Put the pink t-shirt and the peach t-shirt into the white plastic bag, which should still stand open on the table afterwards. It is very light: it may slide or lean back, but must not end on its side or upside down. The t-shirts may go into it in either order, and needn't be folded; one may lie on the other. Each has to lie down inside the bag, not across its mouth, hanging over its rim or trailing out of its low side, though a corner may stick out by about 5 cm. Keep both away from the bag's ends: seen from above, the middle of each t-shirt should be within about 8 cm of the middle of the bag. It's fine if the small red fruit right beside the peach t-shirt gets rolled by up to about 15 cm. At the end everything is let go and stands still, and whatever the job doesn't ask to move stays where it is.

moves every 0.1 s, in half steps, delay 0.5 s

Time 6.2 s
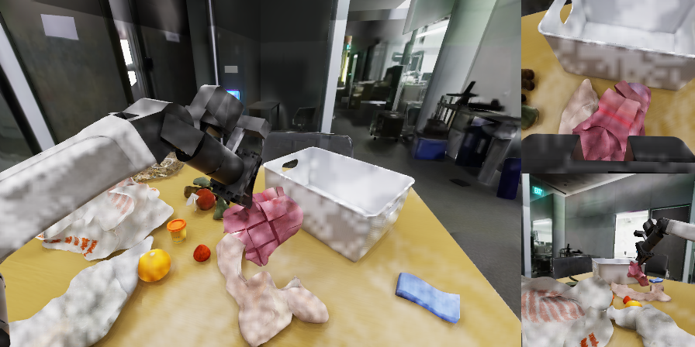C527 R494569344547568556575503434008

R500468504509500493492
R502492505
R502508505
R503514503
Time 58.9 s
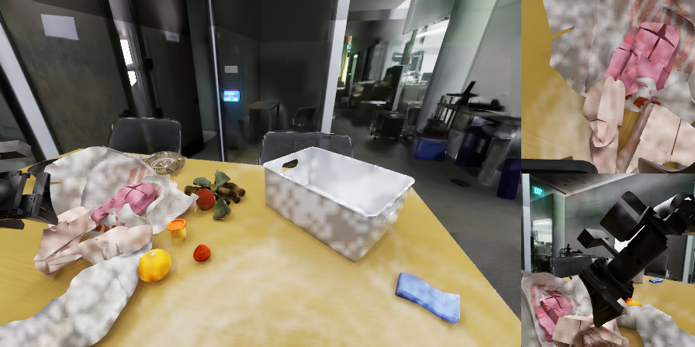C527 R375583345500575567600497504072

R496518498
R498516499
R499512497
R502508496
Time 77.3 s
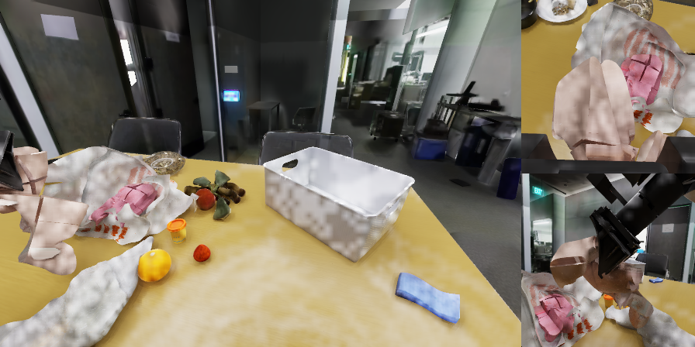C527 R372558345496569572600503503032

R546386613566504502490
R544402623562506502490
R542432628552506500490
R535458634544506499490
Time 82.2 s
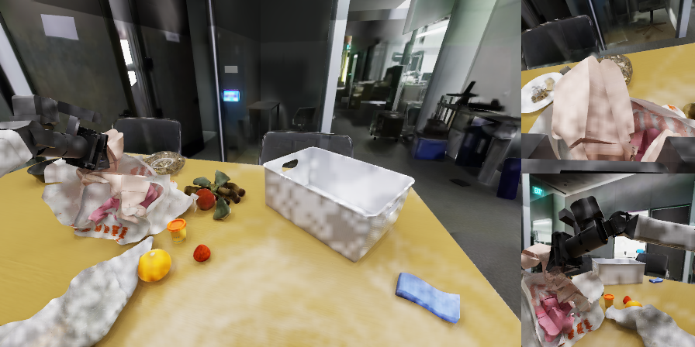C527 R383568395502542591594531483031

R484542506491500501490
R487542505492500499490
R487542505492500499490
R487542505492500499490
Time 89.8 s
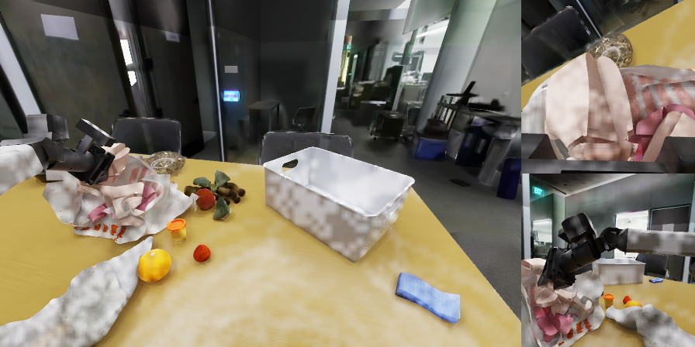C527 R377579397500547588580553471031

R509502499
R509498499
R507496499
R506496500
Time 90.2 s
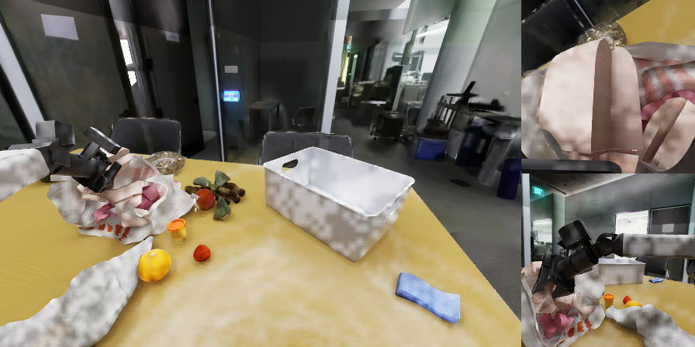C527 R377585397501552585578553467057

R506494500
R507494499
R506494500
R504494500
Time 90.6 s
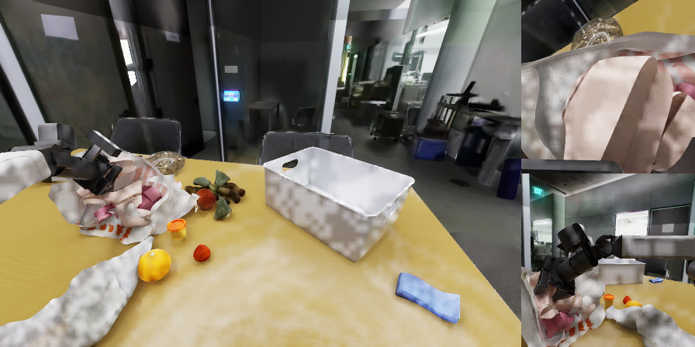C527 R377587397501554584578553466057

R503492499
R501492498
R501494498
R501492498
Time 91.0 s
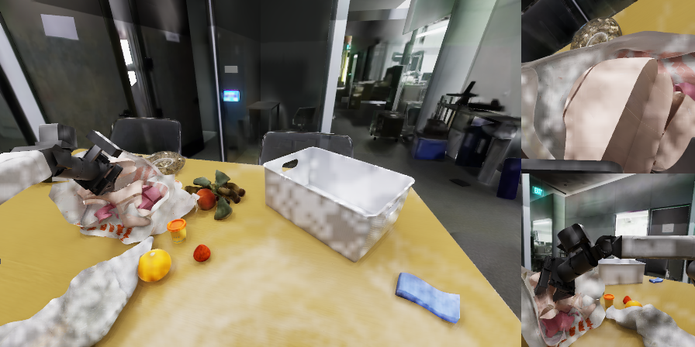C527 R377587397501553584578553466057

R499494497
R499494497
R499494497
R498494499
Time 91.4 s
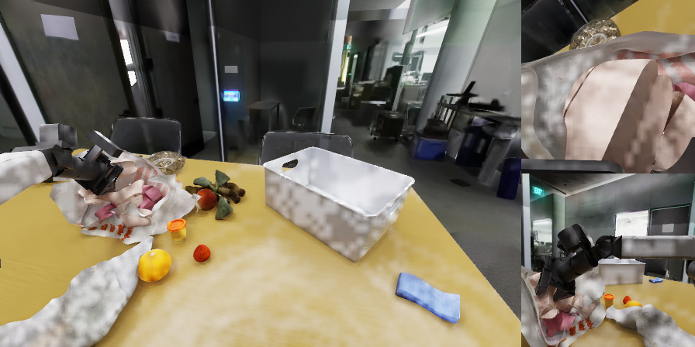C527 R378587397502553585578552465057

R498494499
R498494499
R498494499
R498494499
R498494499
R498494499
R498496499
R497496501
R497496501
R497496501
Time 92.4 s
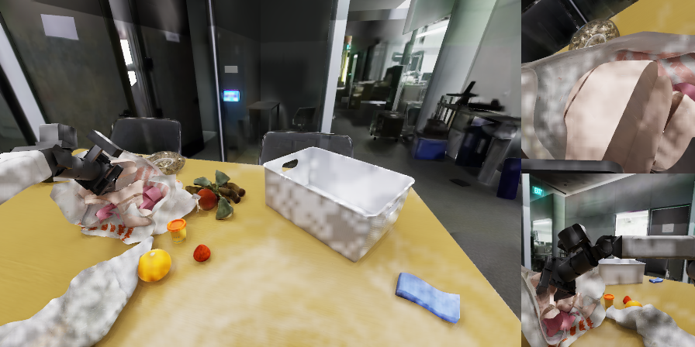C527 R378587397502553584578552465057

R497496501
R498490495
R496484490500498500500
R496470474501496498500
R493454460500494494500
R489438448501492492500
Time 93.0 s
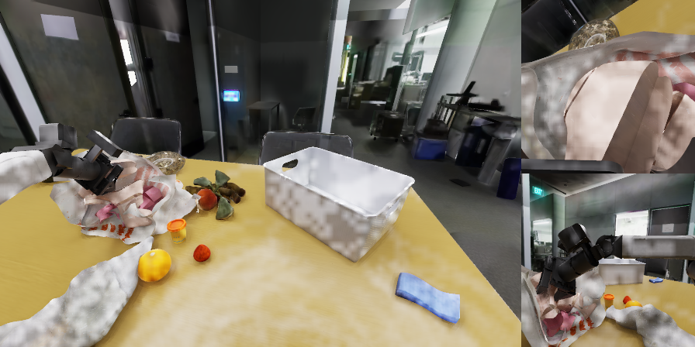C527 R378587396502554584578552465057

R486428440504490491500
R485426444505490489500
R481428447506490490500
R481444462506492492500
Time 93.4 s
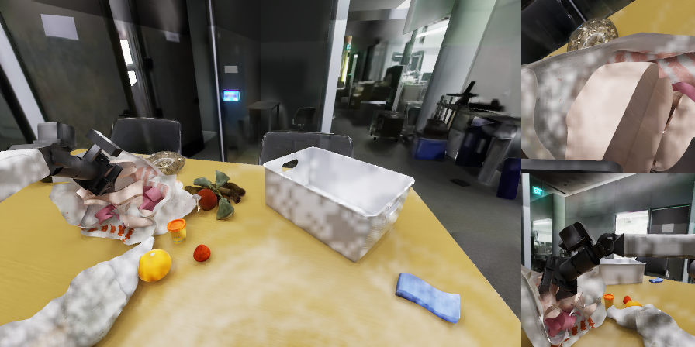C527 R379586394503555583578551464057

R485452474507494494500
R487460490508496497500
R487464499509496499500
R487464505511496500500
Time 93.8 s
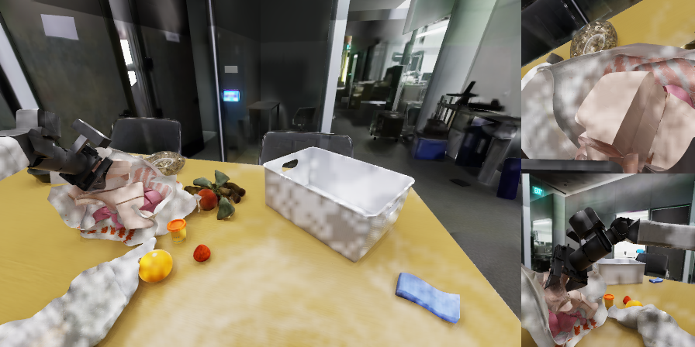C527 R379579387503556583581548465057

R484464506513496501500
R484466508513496501500
R484466508513496501500
R484466508512496503500
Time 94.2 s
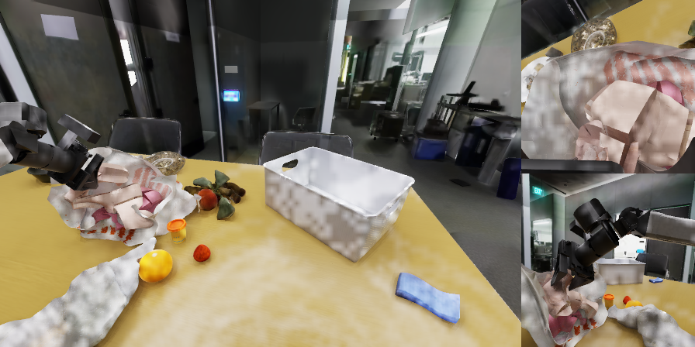C527 R379575380504558581583543465057

R488470508512496503500
R494480508509498504500
R495488507506498502500
R496498505
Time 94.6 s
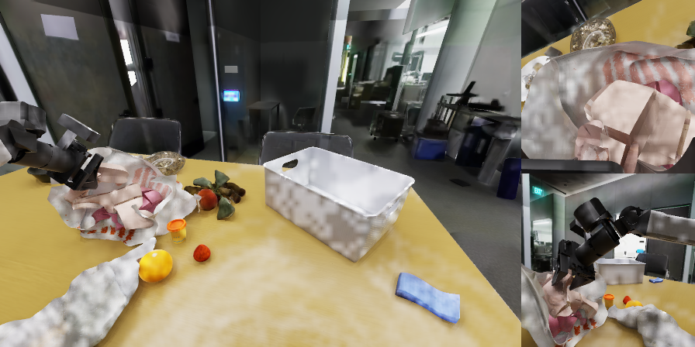C527 R379575380504558581584542465057

R497506501
R497506501
R498508499
R498508499
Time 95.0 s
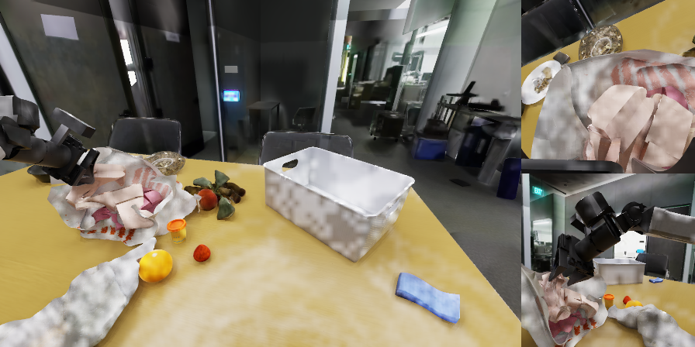C527 R378571381503554584584545468057

R498508499
R500508500
R500506500
R500506500
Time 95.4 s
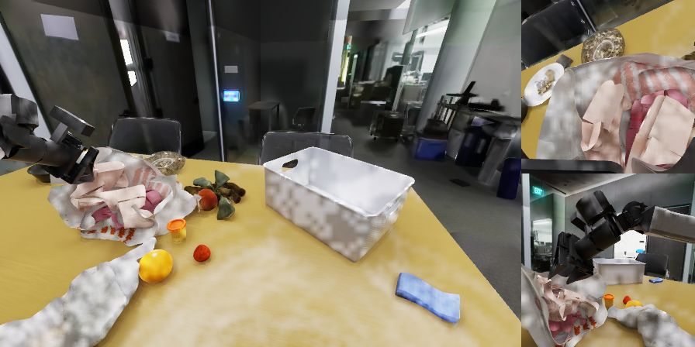C527 R378570381502553585584545469057

R500506500
R502498490498498495500
R505490478497494492500
R509466447495484481508
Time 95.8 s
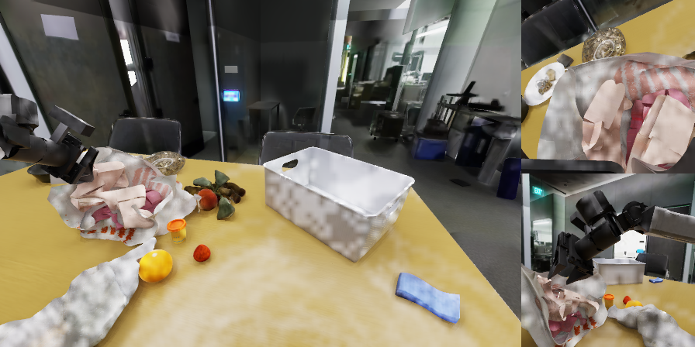C527 R377570381502553585584546470057

R513442417493474471508
R516416394493468465512
R518400386496464464506
R517422403496470468506
R517460423490478472500
R514502452487486479500
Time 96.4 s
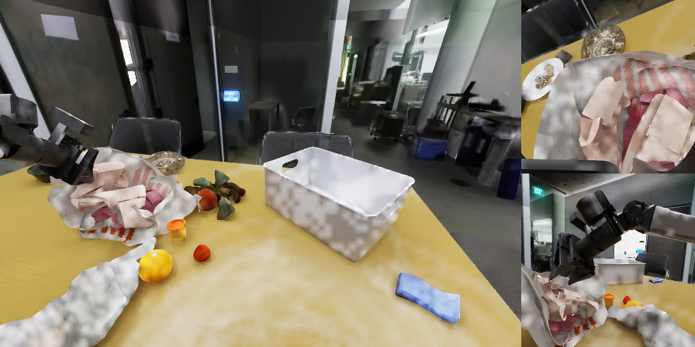C527 R378570379501555583587540472063

R510524472485492485500
R505528483485496489500
R504522486490498494500
R502518490491500496500
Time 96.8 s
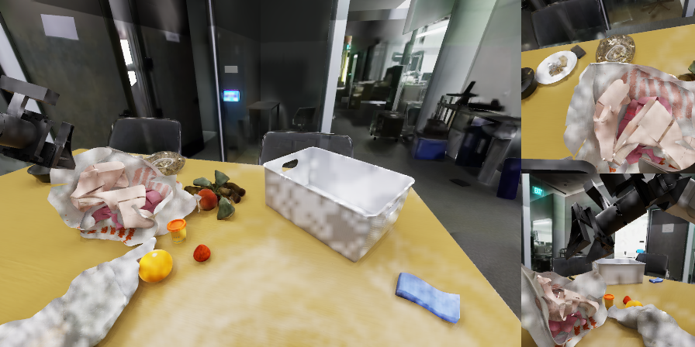C527 R380553366496552585595529487072

R500514494493500497500
R500514496494500498500
R498510499
R497506501
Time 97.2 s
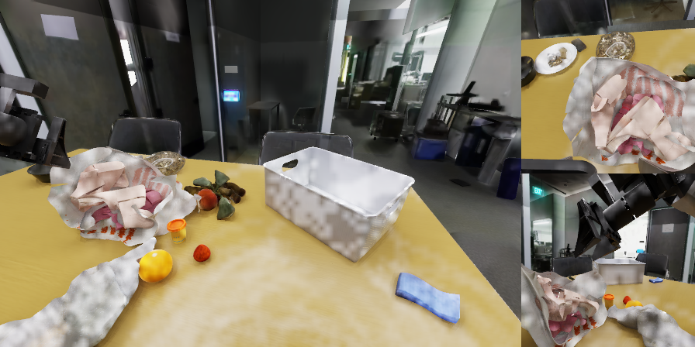C527 R381552362495555583597522490072

R499506502
R499506502
R501506503
R501504503
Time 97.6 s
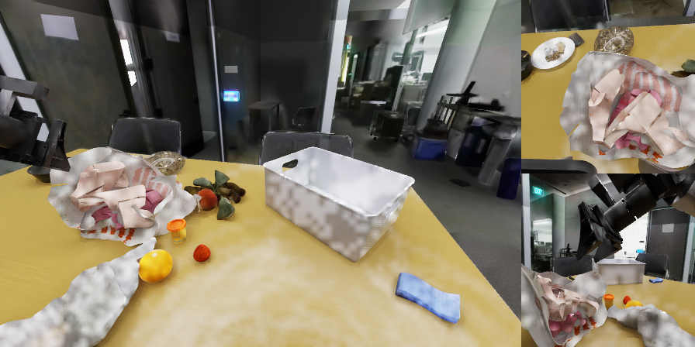C527 R381553361496557582597521490072

R501506503
R501504503
R501504503
hold
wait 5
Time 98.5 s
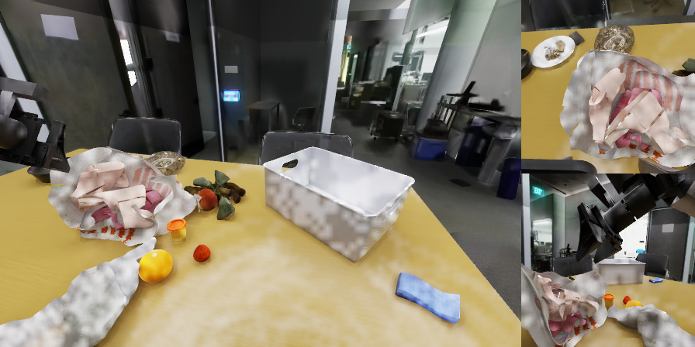C527 R381554361496558581597521490072

hold
hold
hold
hold
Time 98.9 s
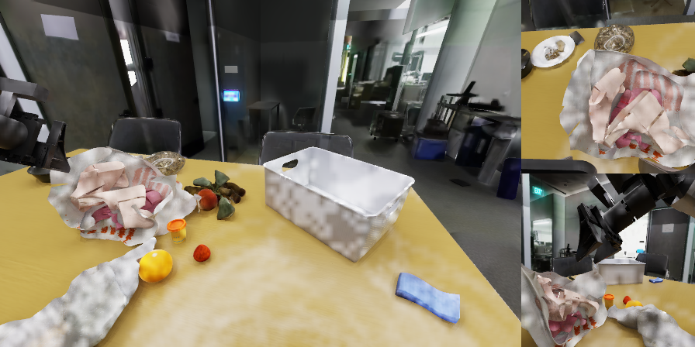C527 R381554361496558581597521490072

hold
hold
hold
hold
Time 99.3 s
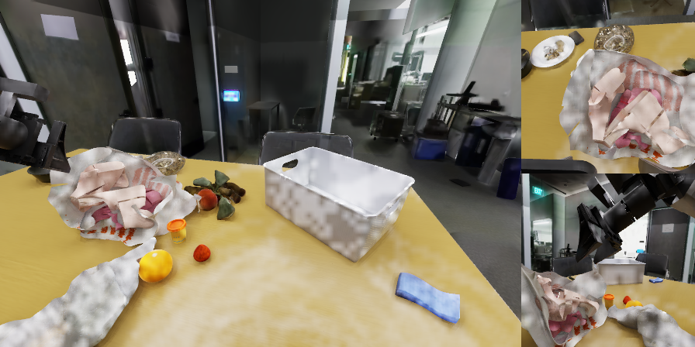C527 R381554361496558581597521490072

done
